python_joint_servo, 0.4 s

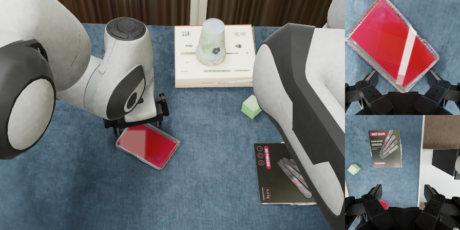R joints 1 -41 -1 -153 1 113 44, 334 -247 305, 1 2 -100, -100 -1 -1, 73. L joints -19 29 -1 -126 2 155 95, 516 55 8, 0 1 -100, -29 96 0, 85. Camera -40 -57 911, 55 3 -84, 5 -100 0
right.servo_j([0.018, -0.711, -0.019, -2.674, 0.013, 1.975, 0.768])
right.gripper.move(0.073)
left.servo_j([-0.338, 0.498, -0.018, -2.199, 0.039, 2.697, 1.666])
left.gripper.move(0.085)

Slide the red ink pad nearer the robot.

right.servo_j([0.129, -0.502, -0.155, -2.740, 0.007, 2.285, 0.292])
right.gripper.move(0.014)
left.servo_j([-0.443, 0.426, -0.009, -2.314, 0.013, 2.739, 1.423])
